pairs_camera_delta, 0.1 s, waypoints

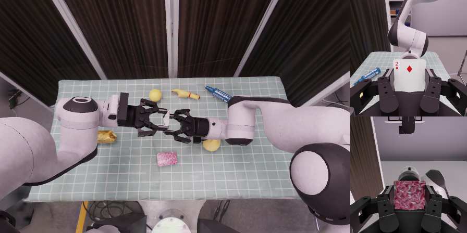R -29 28 733, -96 -11 -24, 0 92 -39, 51. L -39 11 692, 96 10 25, 0 92 -39, 51. Camera 894, 0 -39 -92

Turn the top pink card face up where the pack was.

R: position x=+0 y=-1 z=-1 grip=+19 | L: position x=+0 y=-1 z=+0 rotation rx=-0.4 ry=+0.8 rz=-0.4 grip=-15
